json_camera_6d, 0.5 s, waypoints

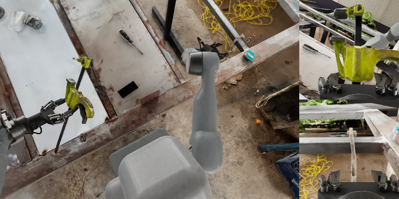R 472 -319 1284, 80 -29 52, 47 85 -25, 69. L -319 17 845, 76 -45 47, 65 51 -57, 79. Camera 1103, 0 -28 -96
{"right": {"position": [0.472, -0.319, 1.284], "rotation": [0.370, -0.447, -0.814, 0.470, 0.846, -0.251], "gripper": 0.069}, "left": {"position": [-0.319, 0.017, 0.845], "rotation": [-0.015, -0.738, -0.675, 0.647, 0.507, -0.569], "gripper": 0.079}}

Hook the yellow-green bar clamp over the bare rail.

{"right": {"position": [0.322, -0.298, 1.278], "rotation": [0.667, -0.544, -0.509, 0.520, 0.829, -0.204], "gripper": 0.070}, "left": {"position": [-0.319, 0.017, 0.844], "rotation": [-0.018, -0.738, -0.675, 0.645, 0.507, -0.572], "gripper": 0.040}}
